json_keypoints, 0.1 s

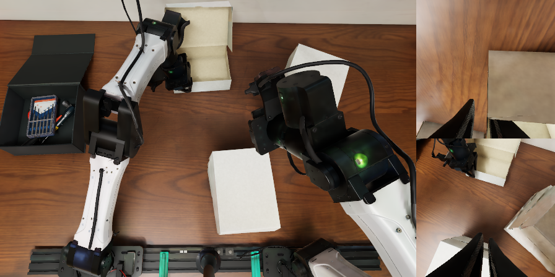R 290 -100 284, 56 29 -78, 45 -89 0, 3. L 489 56 40, -1 -32 -95, 100 7 -3, 14. Camera 66 13 790, 33 -3 -94, 1 -100 3
{"right": {"points": [223.2, -134.6, 377.4, 285.1, -89.8, 284.1, 295.7, -110.6, 284.0]}, "left": {"points": [490.1, 94.7, 153.6, 505.9, 57.2, 39.4, 472.2, 54.9, 40.5]}}

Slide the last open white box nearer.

{"right": {"points": [223.2, -134.6, 377.3, 285.1, -89.8, 284.1, 295.6, -110.6, 284.0]}, "left": {"points": [492.0, 96.5, 161.3, 509.3, 56.8, 48.2, 476.6, 54.6, 48.7]}}
